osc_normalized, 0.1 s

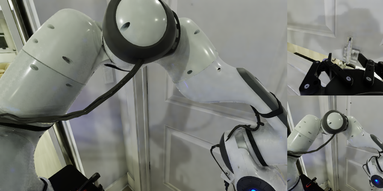R 574 -485 276, 86 -23 -46, 47 -3 88, 80. Camera 9 -319 738, 75 53 -40, 57 -82 -3

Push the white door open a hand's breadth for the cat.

[-0.042, 0.009, 0.021, 0.000, 0.000, 0.000, -1.00]
